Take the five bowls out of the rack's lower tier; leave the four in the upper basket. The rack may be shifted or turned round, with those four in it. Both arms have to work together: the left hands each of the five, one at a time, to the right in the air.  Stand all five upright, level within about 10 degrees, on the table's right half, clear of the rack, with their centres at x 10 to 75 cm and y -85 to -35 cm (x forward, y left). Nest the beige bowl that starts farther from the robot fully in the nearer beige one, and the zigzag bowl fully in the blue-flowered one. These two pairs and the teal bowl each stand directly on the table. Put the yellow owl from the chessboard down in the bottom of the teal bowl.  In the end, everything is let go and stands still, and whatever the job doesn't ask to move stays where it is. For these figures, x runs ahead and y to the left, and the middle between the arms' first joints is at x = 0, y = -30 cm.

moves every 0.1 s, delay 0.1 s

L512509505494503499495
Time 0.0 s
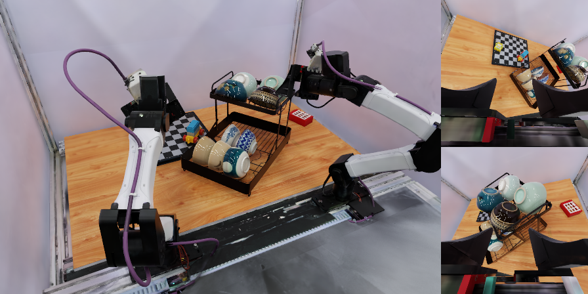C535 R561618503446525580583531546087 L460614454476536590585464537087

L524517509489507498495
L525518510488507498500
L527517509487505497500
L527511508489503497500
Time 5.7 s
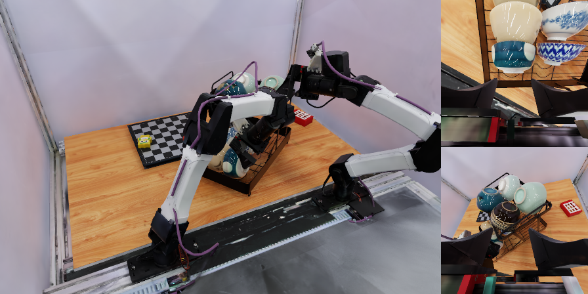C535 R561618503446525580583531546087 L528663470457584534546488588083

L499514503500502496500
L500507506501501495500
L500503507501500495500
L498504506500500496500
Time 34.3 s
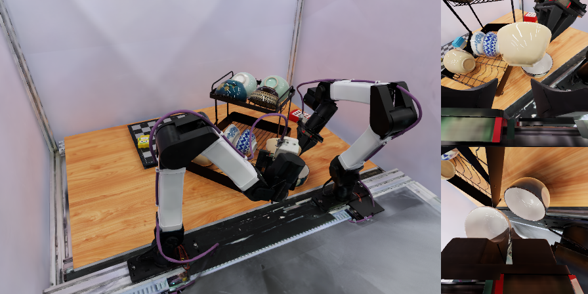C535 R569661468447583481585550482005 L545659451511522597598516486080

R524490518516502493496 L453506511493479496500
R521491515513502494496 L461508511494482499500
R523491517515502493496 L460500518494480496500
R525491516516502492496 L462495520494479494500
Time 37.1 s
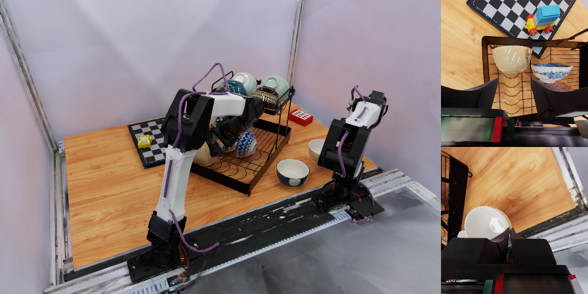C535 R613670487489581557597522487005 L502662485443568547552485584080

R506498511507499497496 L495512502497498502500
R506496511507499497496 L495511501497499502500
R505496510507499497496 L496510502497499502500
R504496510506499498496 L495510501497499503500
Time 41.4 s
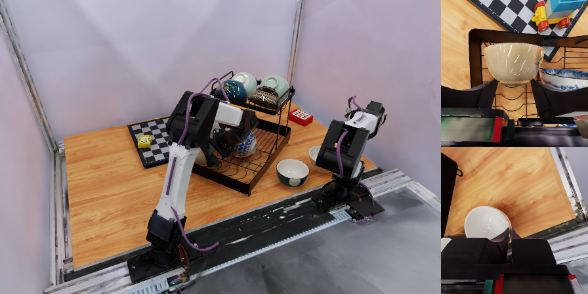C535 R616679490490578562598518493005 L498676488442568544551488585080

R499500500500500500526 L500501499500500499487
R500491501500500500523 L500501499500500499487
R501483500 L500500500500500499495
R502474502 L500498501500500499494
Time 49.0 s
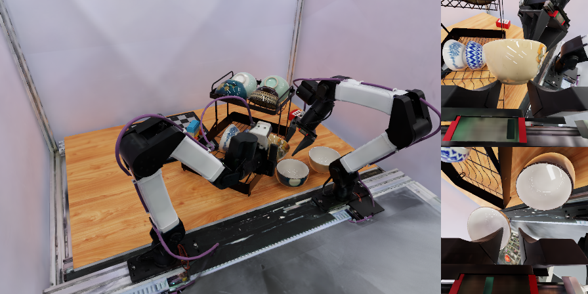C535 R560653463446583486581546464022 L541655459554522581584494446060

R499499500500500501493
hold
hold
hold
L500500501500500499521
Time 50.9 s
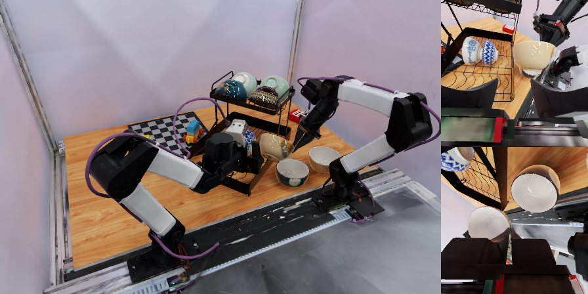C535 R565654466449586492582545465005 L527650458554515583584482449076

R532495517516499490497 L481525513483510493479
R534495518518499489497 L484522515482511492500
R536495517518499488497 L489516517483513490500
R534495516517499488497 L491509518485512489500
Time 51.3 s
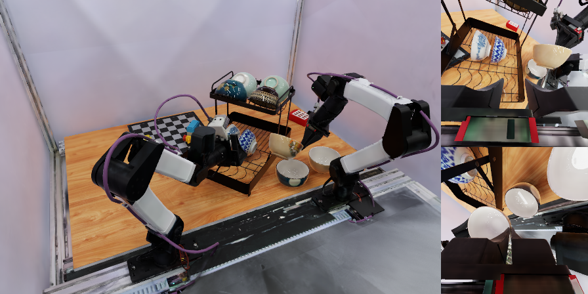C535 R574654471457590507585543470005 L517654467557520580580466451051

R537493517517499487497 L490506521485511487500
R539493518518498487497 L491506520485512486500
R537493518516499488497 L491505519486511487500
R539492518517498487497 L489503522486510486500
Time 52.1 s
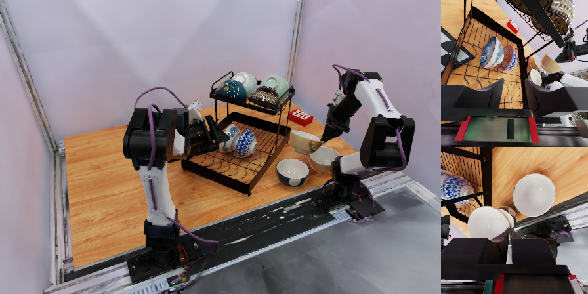C535 R594653479473590533590535476005 L505653486567521571565438456051

R537487517516497488497 L488503522487509485500
R536488519517496488497 L488505525486508484500
R534490521517495489497 L492507522486508485500
R532491521517495489497 L494509523486508485500
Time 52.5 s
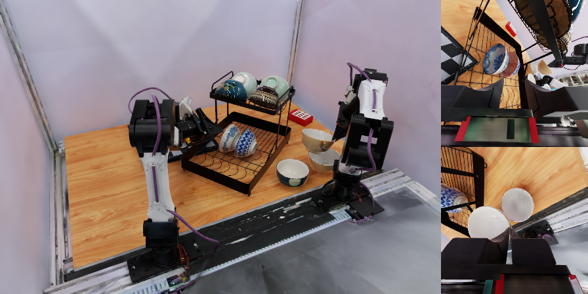C535 R606653483484588545593528477005 L500652498574518565552424461051

R523492518514494491497 L495510514488507489500
R516499515511494493497 L501510509490506491500
R511505513509495495497 L506510507492505493500
R510509511507497496497 L508511508493504495500
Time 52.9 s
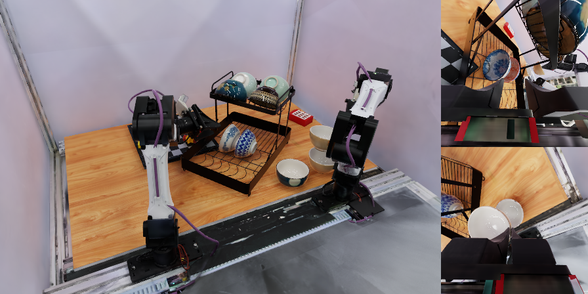C535 R612652486488584552595524482005 L498653503577516562545417466051

R511509509506499496497 L509514508494504496500
R510506510506499496497 L508514505494504496500
R509504510506499497497 L508514504495504497500
R508504509506499497497 L510514503495504497500
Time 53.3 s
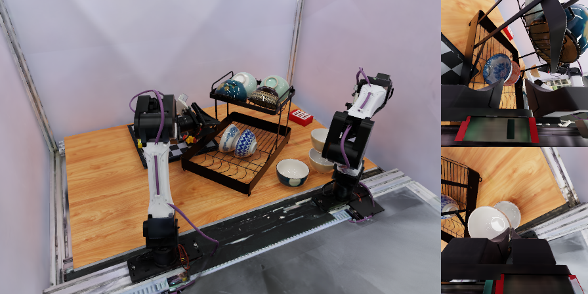C535 R613656487489583554596523484005 L498653508577515562542415468051

R508504509505499498497 L510513503495504497500
R508505508505500497497 L510513503495504497500
R507502508505500498497 L508512501495504498500
R506500507504500498497 L507512498496503499500
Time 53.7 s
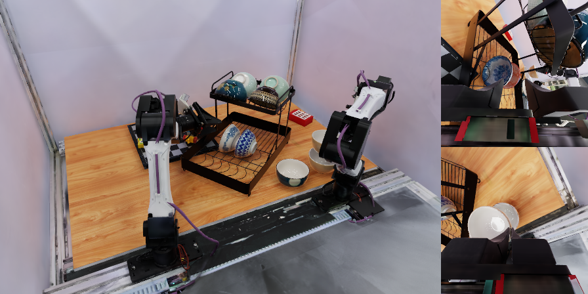C535 R615658487490582556596522485005 L500654510578514561540414469051

R505498507504500498497 L506512496496503499500
R504498507503500499497 L506513495496503499500
R503498506503500499497 L506513495496503499500
R503498506 L506513495496503499500
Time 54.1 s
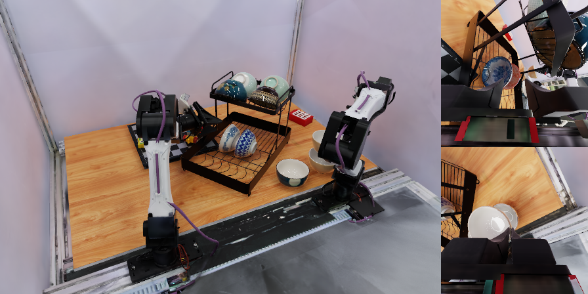C535 R615658488490582557596522485005 L500654511578514561539413469051

R503499505 L505513495496503499500
R502499503 L504510496497503500500
R501500502 L502505497
L500502498
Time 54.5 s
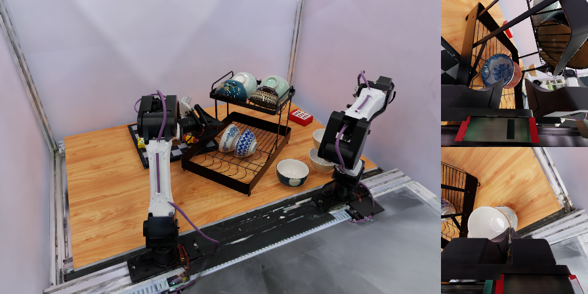C535 R616658489491580559597521486005 L501657510580515559538412471051

hold
hold
hold
hold
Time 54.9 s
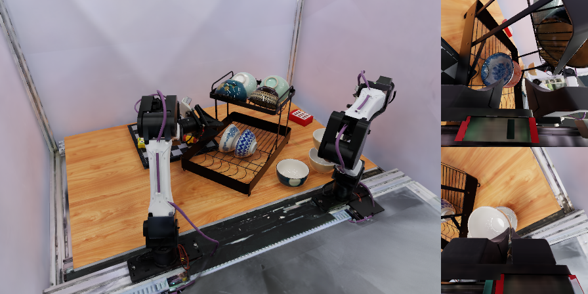C535 R616658489491580559597521486005 L502657509580515558537412471051

hold
hold
hold
hold
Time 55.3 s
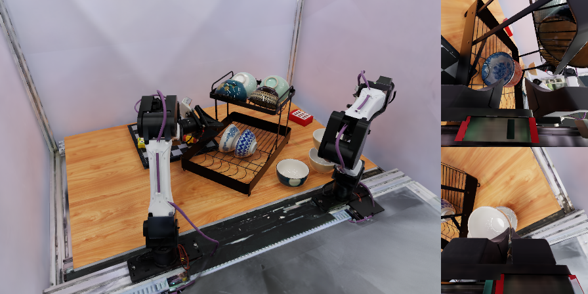C535 R616658489491580559597521486005 L502657509580516558538412471051

L500498501
R500511499 L509500506
R501522499 L518501511502500499500
R501529499501500500497 L524503515
R502525500 L525505516
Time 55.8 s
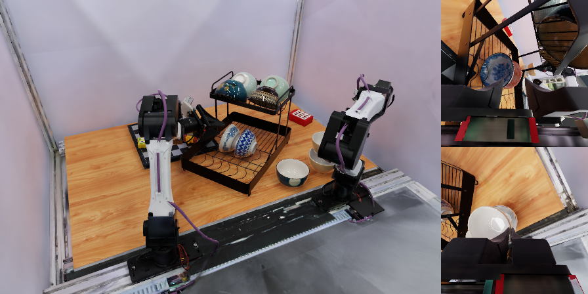C535 R615664488489582557596523485005 L505658511581515556537413469051

R504517503505500497497 L519504515
R504507506505499497497 L510499513502497499500
R503506506504499497497 L507497513502497499500
R503505505504499498497 L507497512502497499500
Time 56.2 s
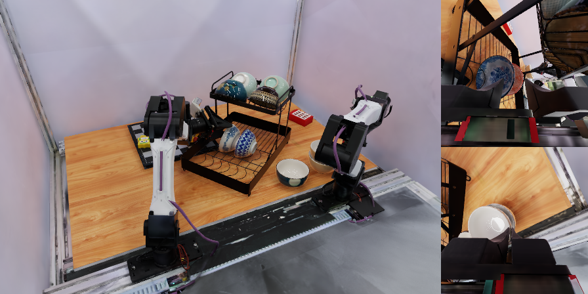C535 R615669488490581558596523484005 L510660513582515555537412469051

R502507504503499498497 L508498512502497499500
R502507503503499499497 L510500510
R502506503503499498497 L509500510
R502506503503499498497 L508500510
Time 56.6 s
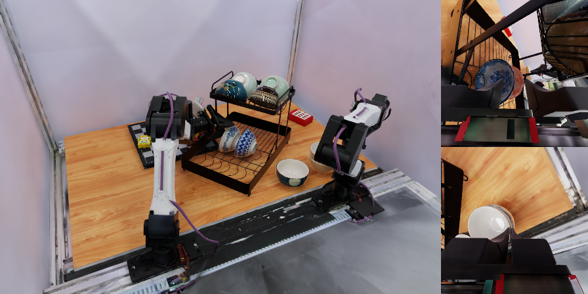C535 R616672488490581558596523484005 L512660515582515556538413469051

R501505502502499498497 L507499510
R501503502 L505498509
R501501501 L503497507
R502501501 L502497506
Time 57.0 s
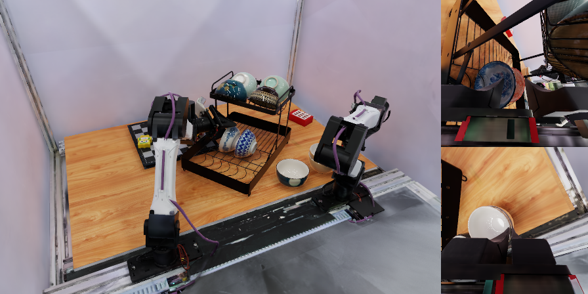C535 R616674489490580559596523485005 L514661516581515556538413469051

R502501501 L501497505
R502501501 L501497505
R502501501 L501497505
R502501500 L501497504
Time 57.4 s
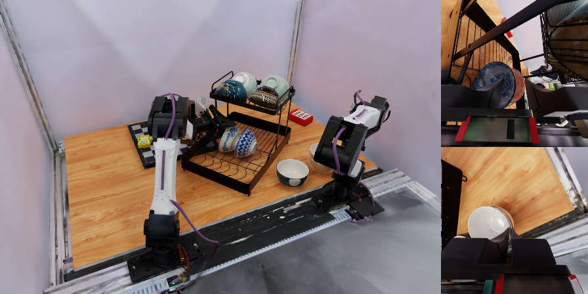C535 R616674489490580559596523485005 L514661517581515557538413469051

R502501500 L502497503
R502501500 L501498502
R502501500
R502501499
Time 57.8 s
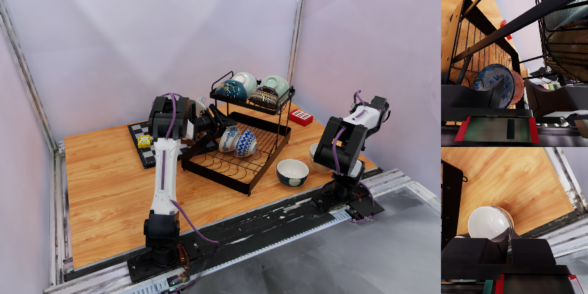C535 R616674489491579560596523485005 L515660518580514558537413469051

R502501499
R502501499
R501501499500500499527 L500501499500501500460
R501501499500500499527 L500501499500501500460
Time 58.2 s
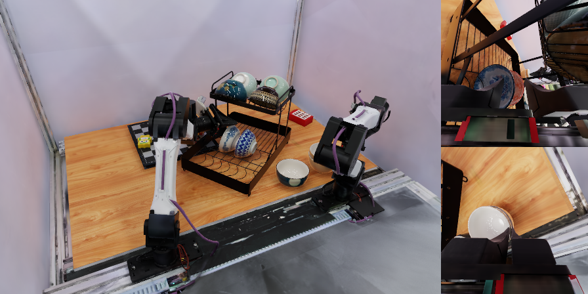C535 R616674489491579560596522486006 L515660518580514558537413469046

R501501499500500500523 L500501499500501500460
L500500499500501500487
R500500498 L500498499500501500494
R499500498 L500498499500501500494
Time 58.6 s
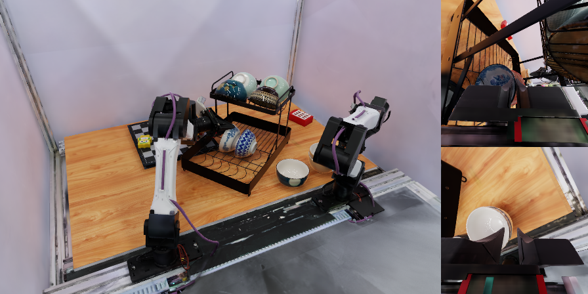C535 R616674489491579561597521486030 L515661518580514558537413469008

R498500498 L500499499500501500494
R497487499 L498498500498501496494
R497474499 L497497501495501491494
R496461499499498501500 L495495502492501486494
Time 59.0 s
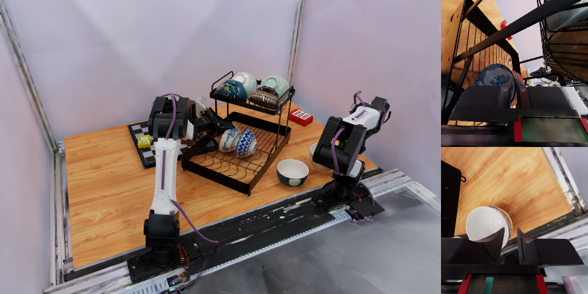C535 R616674489491579560597522486030 L515660518580513558537412469008

R496453501500497500500 L496494501490501483494
R491455499499494501518 L497492500489501482494
R487459496498492501518 L498490500490500482494
R482460495497488501513 L500486500491500483494
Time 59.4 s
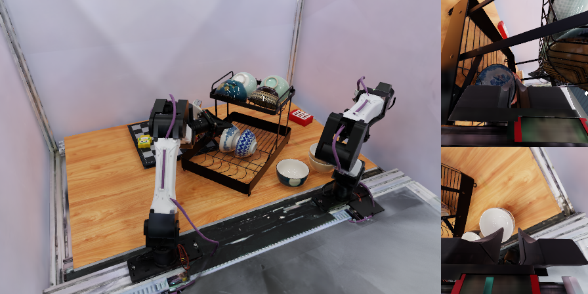C535 R617661490491579561597520488041 L513660519581507558524406477008

R479460495498486501500 L501483498492501484494
R474463494498483501500 L499478498492501485494
R472468493498482501500 L495474499493501485494
R468474491497482501500 L486468490498501492494
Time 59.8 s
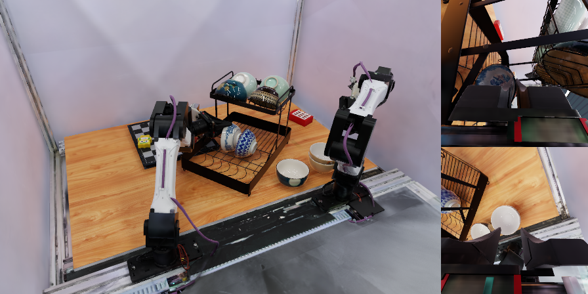C535 R612649490484579559598519501048 L512659519582502557511401487008

R467477489497484502500 L478465480503501499493
R472482489497488501500 L477467477506500503493
R475484488497492501500 L470460472510500508494
R475484488497493500500 L469456471514501512494
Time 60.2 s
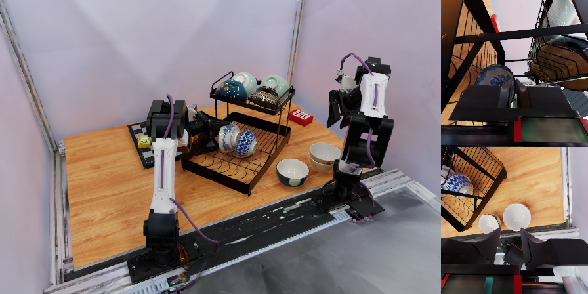C535 R603643489472580553596520521048 L509655515583501555508401490008

R478485490497495500500 L474465472512501512494
R476482489498495500500 L472472470512502515494
R474481489498496500500 L470479469512503518494
R469480487498495500500 L470484467512504522494
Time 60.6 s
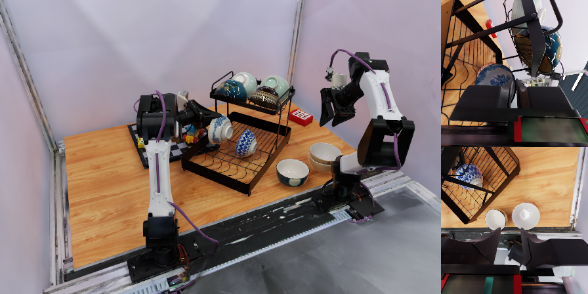C535 R594640486465581547592520532048 L501643509584503555520405476008

R468480487498495500500 L471484466513504523494
R470481489498498500500 L483485462515505523494
R470481491498499499500 L494487460516506523494
R470481493498499499500 L505488457517506523494
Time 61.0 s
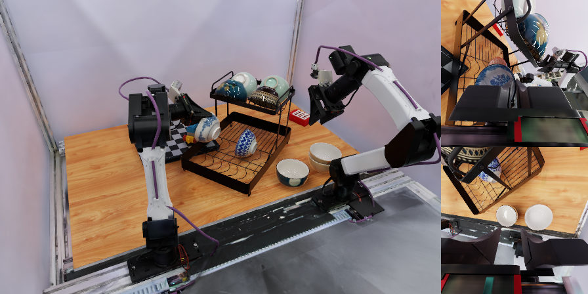C535 R583635480457581540585522548048 L494638501583514554538415463008

R469481495499500500500 L511488455518506522494
R469481495499500500500 L517491453518505522494
R468480494500499501500 L523496451518505522494
R467479494501499502500 L525501452517504521494
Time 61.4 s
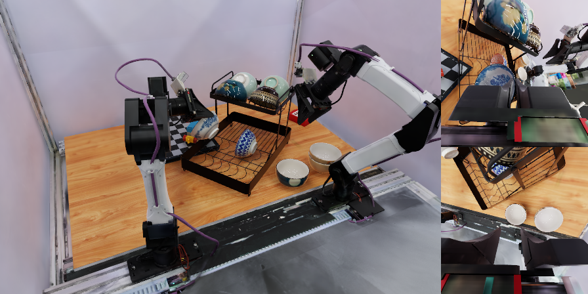C535 R572631476456584531580522556048 L496631490583521552551434445008

R468479495501499502500 L525502455517503521494
R477484498 L516504468512500516494
R477484499502500502500 L515503470512500516494
R475484498502499502500 L516504471513499516494
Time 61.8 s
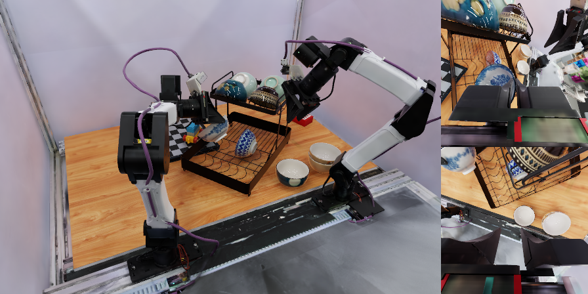C535 R562628473454585526576523561048 L505628477582526551557454433008

R477483498502498502500 L514506473511499514494
R474483497502497502500 L519502469513500515494
R474484496501497502500 L517500471515499515494
R476484496502498502500 L514502476513498514494
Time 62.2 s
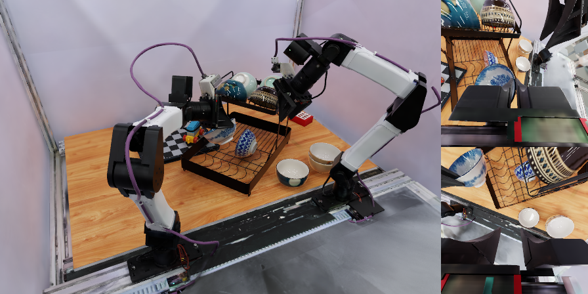C535 R555625471452585522572523565048 L513627469580531552560469426008

R474484495501497502500 L517502473514499514494
R473485494501497502500 L516502475515498515494
R476485495501497502500 L514504479514497514494
R475485493501496502500 L516503476514497514494
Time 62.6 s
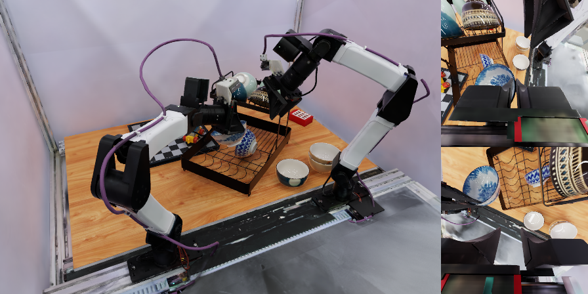C535 R547622469450585518567524570048 L522626459578533552559487420008

R474485493500496502500 L514501479516496515494
R477485493500496502500 L511502483515495513494
R475486491500496501500 L514500481516496514494
R475487489499495501500 L513497484517494513494
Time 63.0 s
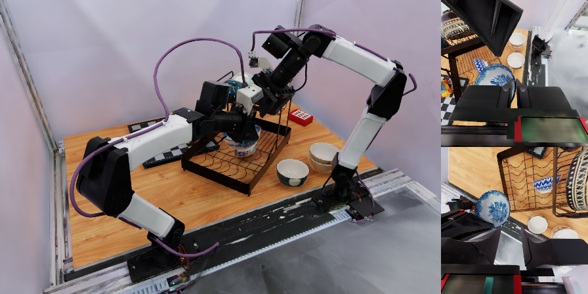C535 R539619467449585515563525574048 L531625448577537552555504416008

R477487489499495501500 L510496488516494512494
R484501493499497501500 L503493496513494507494
R493512495 L494491509510492503494
R496518496 L490490515507491501494
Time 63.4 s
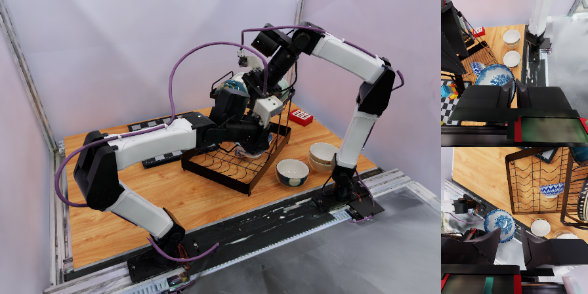C535 R532618465449585512559525576048 L537627441574540554551518416008

R496511497 L493490511506494500494
R494503498501500506500 L495490509505495499494
R494499498502500507500 L496489508505496499494
R495501498501500506500 L497489507505497498494
